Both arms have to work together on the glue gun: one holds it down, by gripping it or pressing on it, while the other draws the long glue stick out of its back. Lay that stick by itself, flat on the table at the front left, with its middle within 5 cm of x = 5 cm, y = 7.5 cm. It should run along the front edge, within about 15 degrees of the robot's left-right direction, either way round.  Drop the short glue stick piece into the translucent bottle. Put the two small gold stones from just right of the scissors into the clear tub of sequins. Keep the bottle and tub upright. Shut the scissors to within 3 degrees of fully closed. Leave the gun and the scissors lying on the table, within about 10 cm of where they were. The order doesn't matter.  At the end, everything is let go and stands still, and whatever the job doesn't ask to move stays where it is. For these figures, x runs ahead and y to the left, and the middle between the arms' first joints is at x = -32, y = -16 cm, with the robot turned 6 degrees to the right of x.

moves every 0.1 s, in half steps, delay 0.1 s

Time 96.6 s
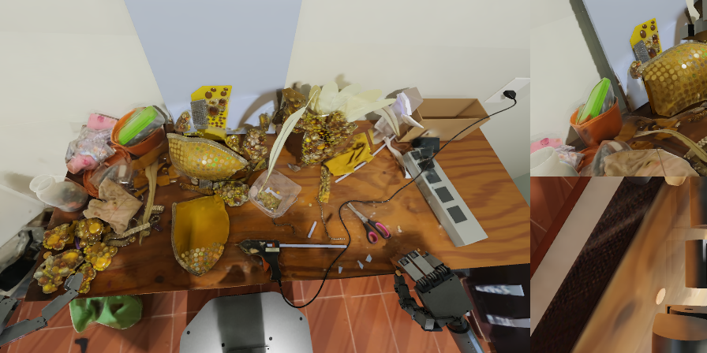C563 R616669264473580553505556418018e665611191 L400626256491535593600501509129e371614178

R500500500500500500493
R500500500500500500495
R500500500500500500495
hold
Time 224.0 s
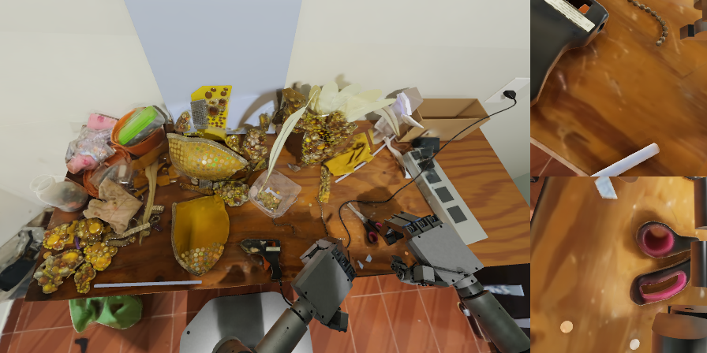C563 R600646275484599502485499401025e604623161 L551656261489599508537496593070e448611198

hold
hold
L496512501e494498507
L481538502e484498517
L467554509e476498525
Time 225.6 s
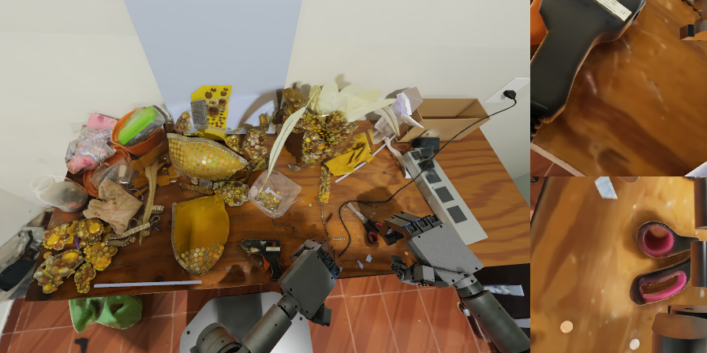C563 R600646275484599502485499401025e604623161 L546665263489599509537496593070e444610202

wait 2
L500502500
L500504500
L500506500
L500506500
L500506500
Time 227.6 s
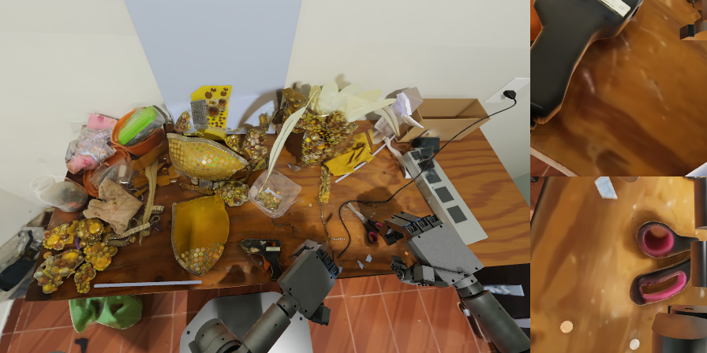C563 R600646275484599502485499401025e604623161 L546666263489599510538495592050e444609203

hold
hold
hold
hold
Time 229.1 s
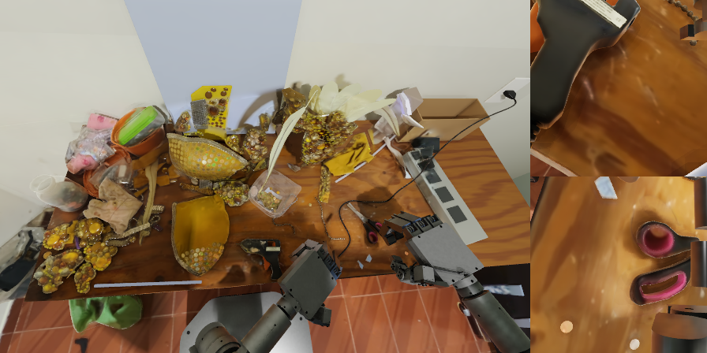C563 R600646275484599502485499401025e604623161 L545664263489599510538495592047e443611202

L500474508
L500474508
L500476508
L499488504
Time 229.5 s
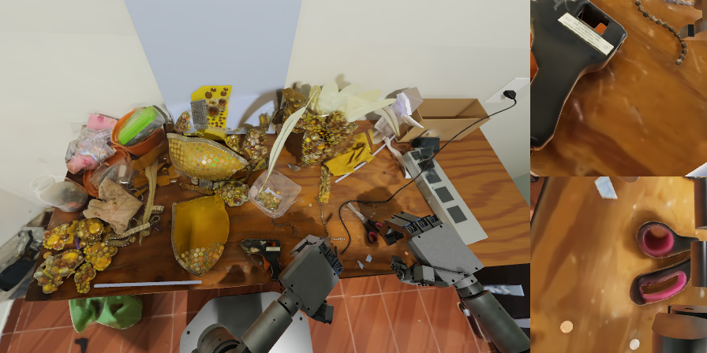C563 R600646275484599502485499401025e604623161 L545658265488599510538495592047e442612201

hold
hold
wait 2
L501500496498500498500e501502496
L500496490495500495500e494510489
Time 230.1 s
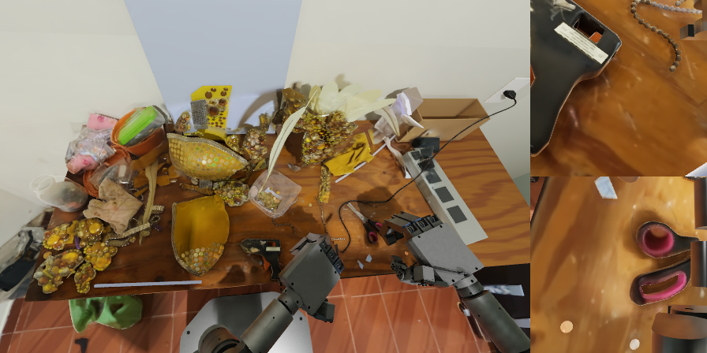C563 R600646275484599502485499401025e604623161 L545657265489599509538496592047e441613200

L497492485490498490500e488516479
L494488480487498483500e480524469
L484486480488498479500e472530461
L469482483488496479500e466534452
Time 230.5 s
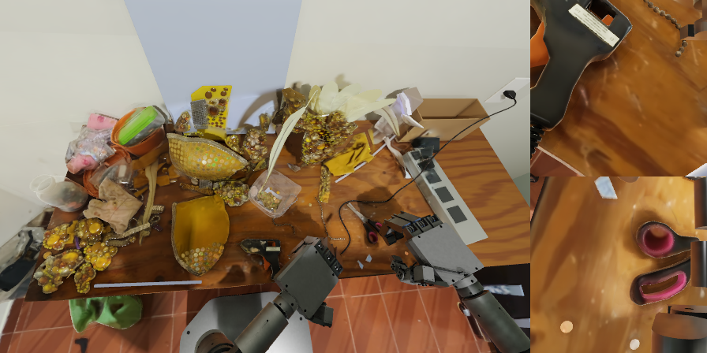C563 R600646275484599502485499401025e604623161 L544654261502600501537499593047e437617194

L454480488488492481500e463534443
L438478493490490481500e461532436
L423480497492490482500e456530429
L408484500496488489500e453526426
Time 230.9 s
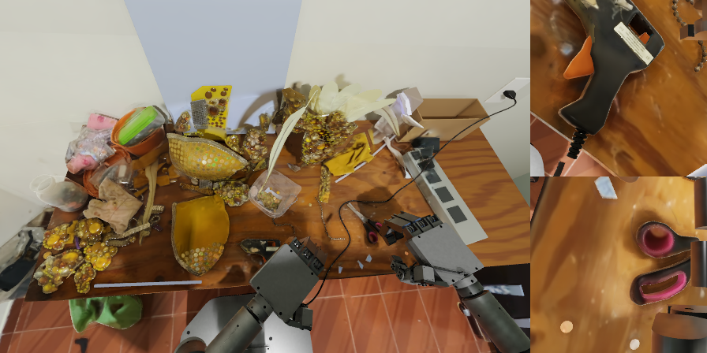C563 R600646275484599502485499401025e604623161 L532648260518598493531501595047e429623181

L396490500500488498500e453520424
L395490492499488496500e453514426
L390494488502490502500e450508430
L398494482503492507500e456502431
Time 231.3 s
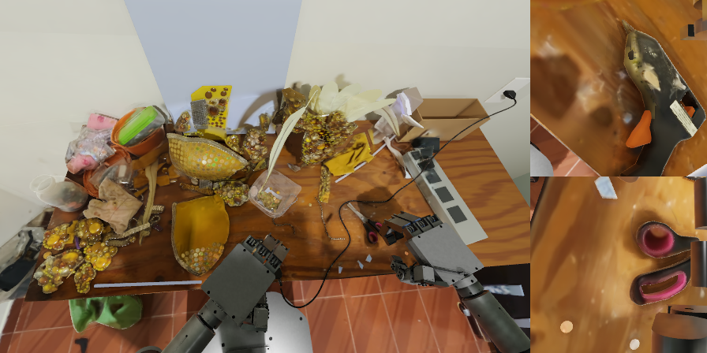C563 R600646275484599502485499401025e604623161 L510645259520598496522500597047e420627166

L406496480504492511500e460498438
L421496479504494511500e464496447
L434496482506496511500e471494457
L454496484502498509500e478494469
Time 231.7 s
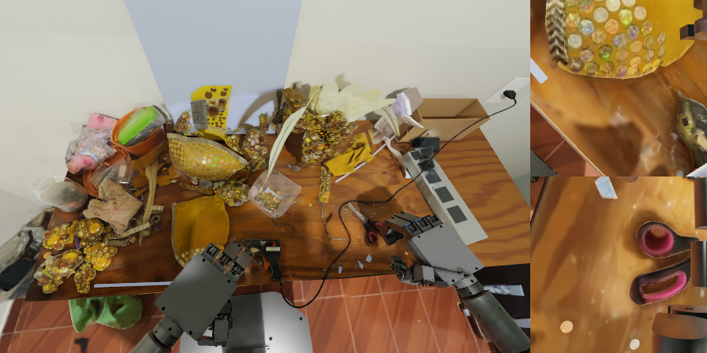C563 R600646275484599502485499401025e604623161 L493644255512599500518498598047e413626156

L474498488e488496481
L489502495e495498493
hold
hold
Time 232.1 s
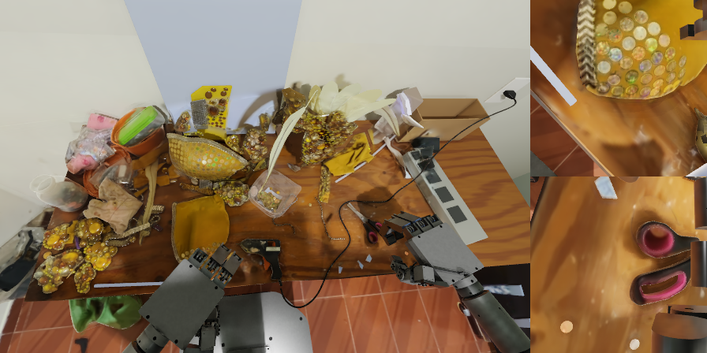C563 R600646275484599502485499401025e604623161 L490644254511599500518498598047e411626153

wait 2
L494500509502498502500e501500504
L475502531503496507500e501504515
L446504562503494515500e503506531
L417502588504490519500e504508548
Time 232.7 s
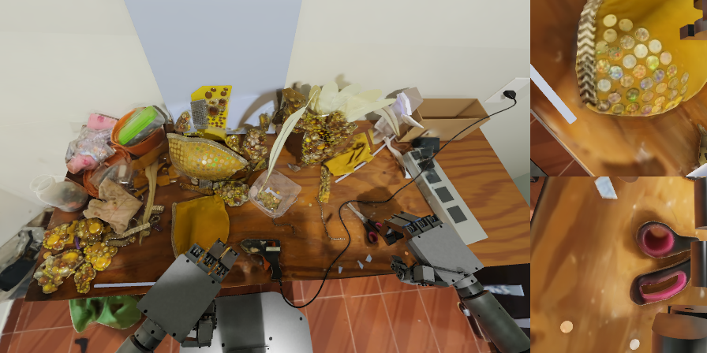C563 R600646275484599502485499401025e604623161 L484645260505600501515499599047e411627157

L391496607505486524500e503508560
L366484616503482525500e503506572
L343474617499476524500e501504580
L326462612497470522500e500498586
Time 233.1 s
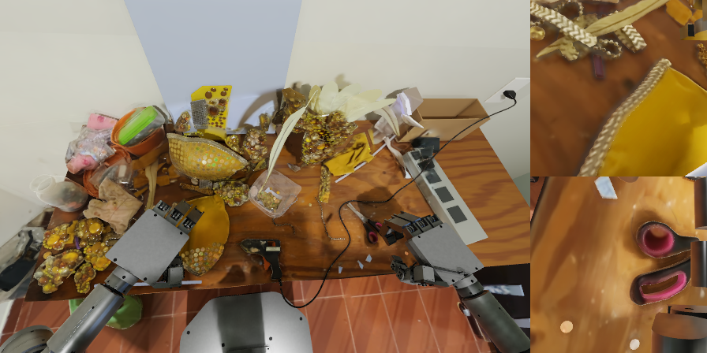C563 R600646275484599502485499401025e604623161 L456642284487599502502499600047e411628170

L315452597496468520500e500494586
L316444574493466515500e498488585
L325440552492464507500e495484581
L339440532492464500500e494480572
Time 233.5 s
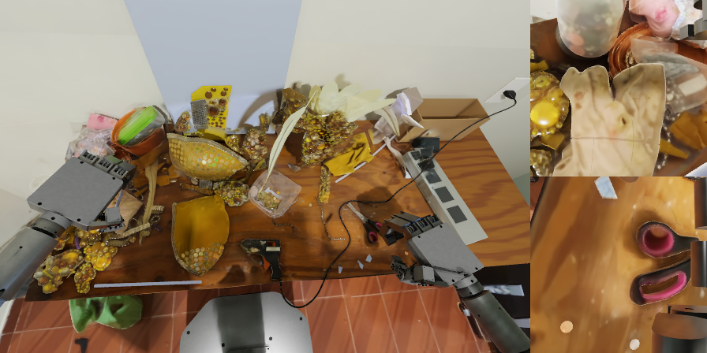C563 R600646275484599502485499401025e604623161 L417632300477597492477503597047e411626187

L364448515493468496500e494480564
L391456503493474496500e495480552
L423468497495482495500e496484538
L456482496499490496500e497490522
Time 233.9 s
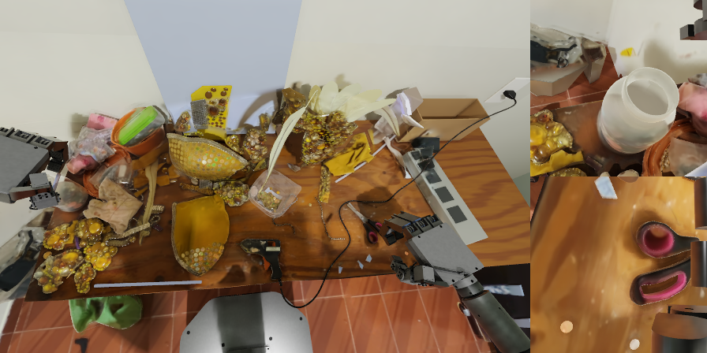C563 R600646275484599502485499401025e604623161 L395623302482597483460508591047e410623197

L486494499e500496508
hold
hold
hold
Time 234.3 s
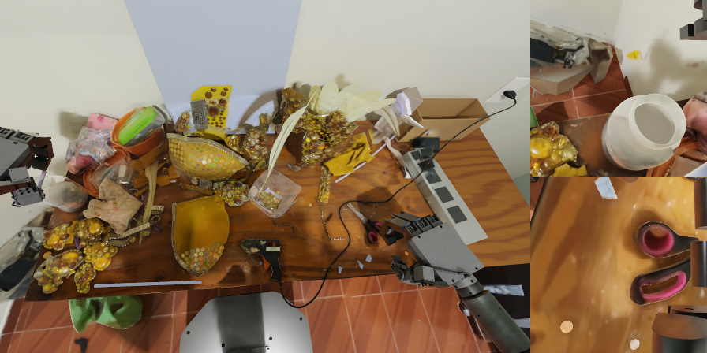C563 R600646275484599502485499401025e604623161 L392621302484597483457509590047e408622198

hold
L481522502e488502491
L439560505e461508471
L428566501e454508467
L462534498e475504482
L494506499
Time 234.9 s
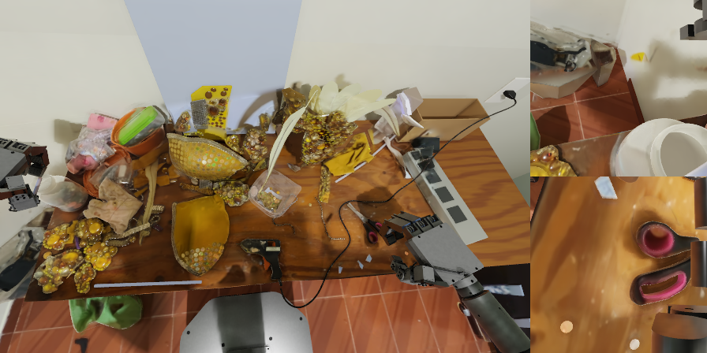C563 R600646275484599502485499401025e604623161 L381632302484597482457509590047e404623195

hold
hold
hold
hold
L500500500500500500523
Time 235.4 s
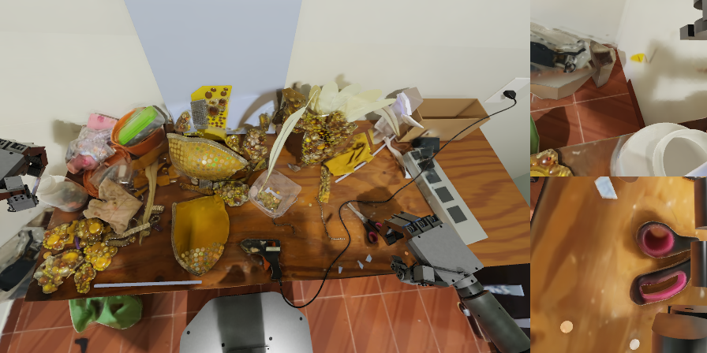C563 R600646275484599502485499401025e604623161 L381632302484597482457509590047e403623194

L500500500500500500523
L500500500500500500510
hold
hold
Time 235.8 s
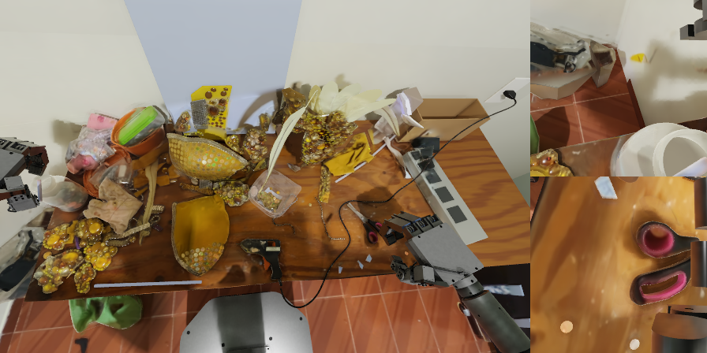C563 R600646275484599502485499401025e604623161 L381632302484597482457509590065e403623194

hold
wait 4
L504490499500500500512
L511480496500500500513
L513476495500500500507
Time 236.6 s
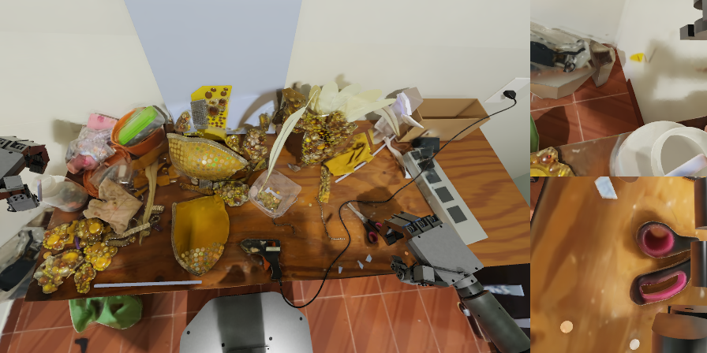C563 R600646275484599502485499401025e604623161 L383630302484597483457509590075e404623195

L511474494
L507482497
L509482498500500502512
L511478494500500502512
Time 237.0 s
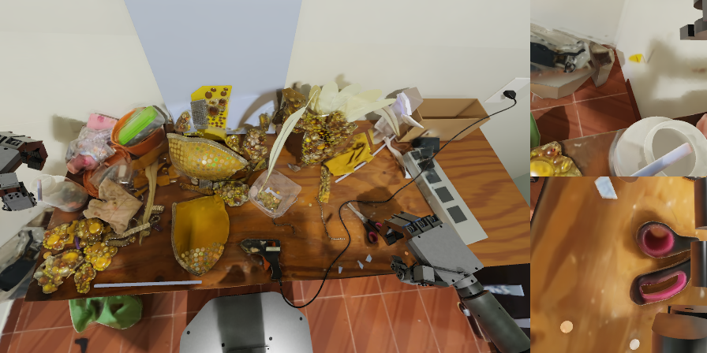C563 R600646275484599502485499401025e604623161 L384625301483597482457509590082e405622197

L511474494500500500507
L513476495
L509482496
L502492498
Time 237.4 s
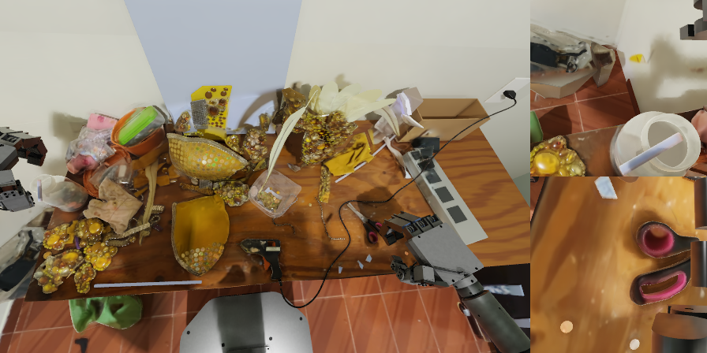C563 R600646275484599502485499401025e604623161 L387621300484597482457509590087e405622199

hold
hold
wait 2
L493510505
L486518509500498500500
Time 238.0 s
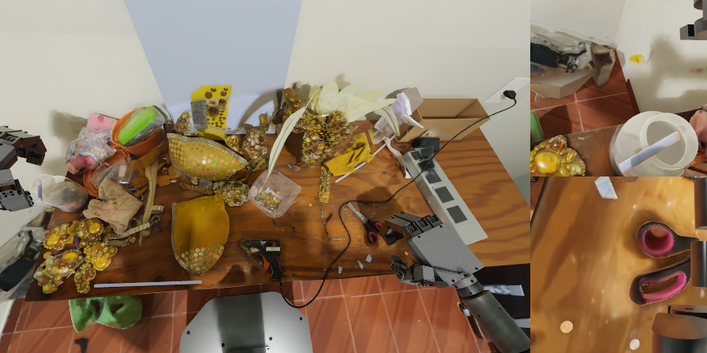C563 R600646275484599502485499401025e604623161 L387621300484597483457509590087e405621199

L484520509500496500500
L486518509
L486516509500496500500
L486516507
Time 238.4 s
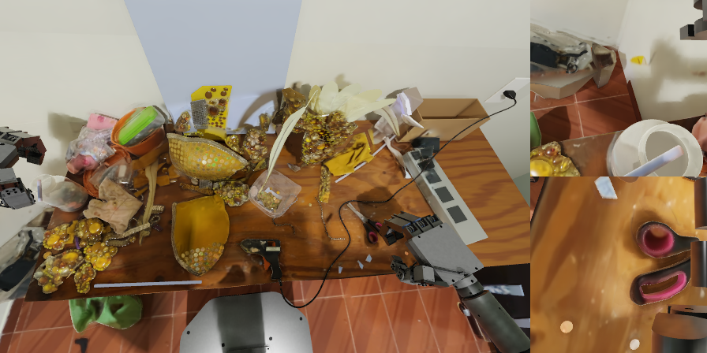C563 R600646275484599502485499401025e604623161 L384624302484597482455509589087e405622199

L488514508
L490512506
L490510506500498500500
L493508505
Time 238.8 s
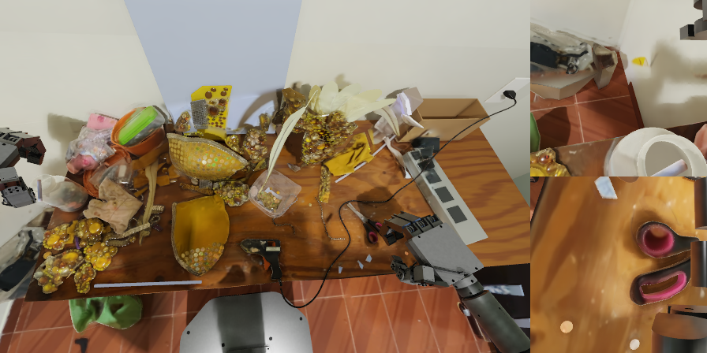C563 R600646275484599502485499401025e604623161 L381627303485597482454509588087e405622198

L498510502
L500510500
L500510500
L500510500
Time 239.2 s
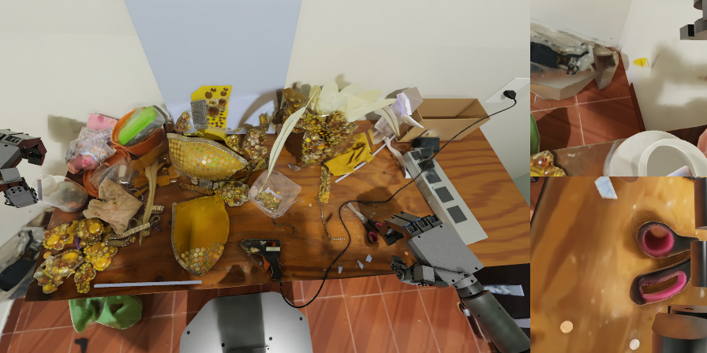C563 R600646275484599502485499401025e604623161 L381629304484597482454509588087e405622197

L500510500
L500508500
L500506500
L500506500
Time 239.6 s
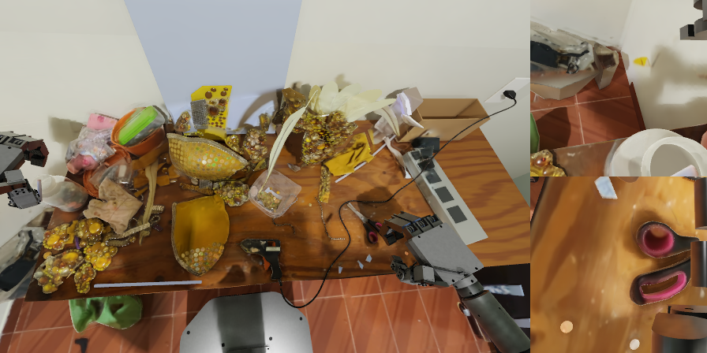C563 R600646275484599502485499401025e604623161 L381631304484597482454509588087e405623197

L500506500
L500506500
L500506500
L500506500
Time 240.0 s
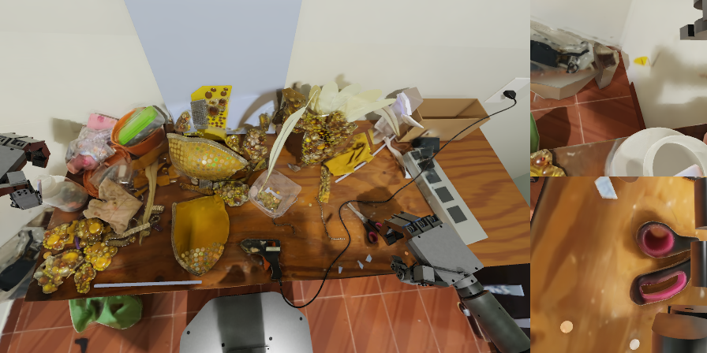C563 R600646275484599502485499401025e604623161 L381632304484597482454509588087e405623196

L500504500
L500504500
hold
L500504500
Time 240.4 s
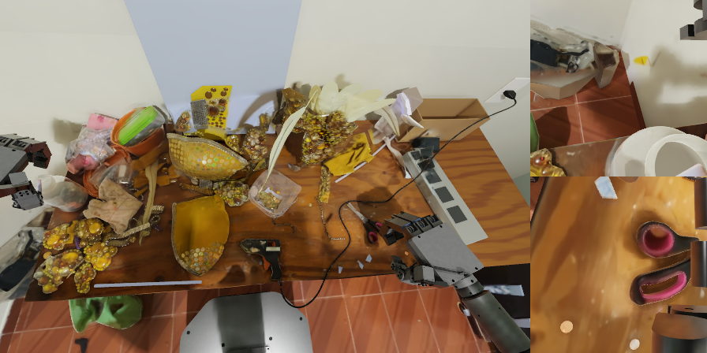C563 R600646275484599502485499401025e604623161 L381633304484597482454509588087e405623196

L500504502
L499504504
L499502504
L500502502
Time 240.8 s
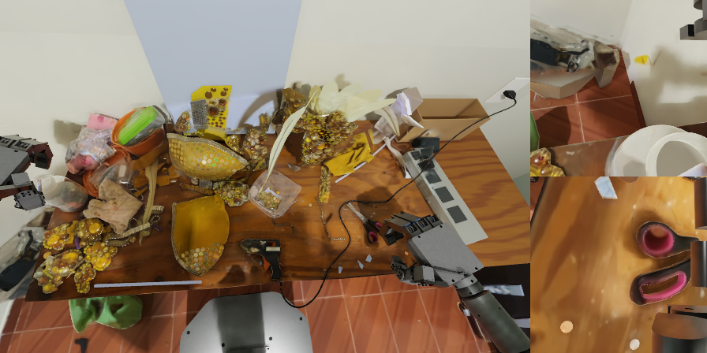C563 R600646275484599502485499401025e604623161 L381634304484597481454509588087e405623195

hold
hold
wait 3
L500502502
L497500503
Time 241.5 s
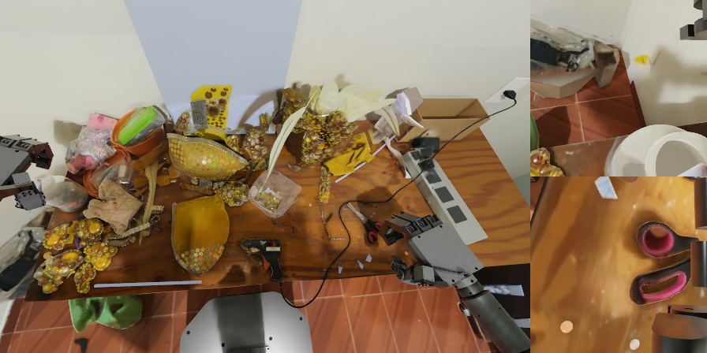C563 R600646275484599502485499401025e604623161 L381634304484597481454509588087e405623196

L497500505
L499500506
L499500506
hold
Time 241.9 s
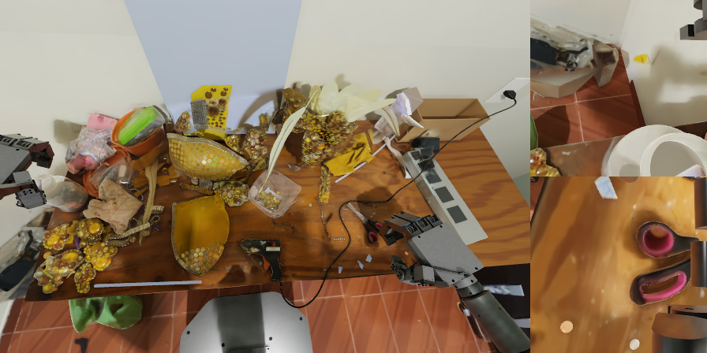C563 R600646275484599502485499401025e604623161 L380634305485597482454509588087e405623196

hold
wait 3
L499500504
hold
hold
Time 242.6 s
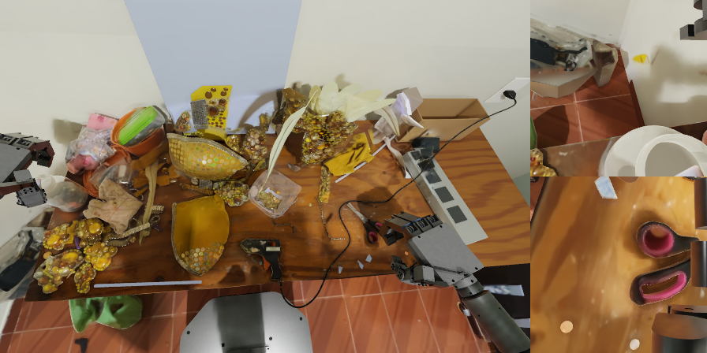C563 R600646275484599502485499401025e604623161 L380634306485597482454509588087e405622197

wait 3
L498500502
L497500503
hold
hold
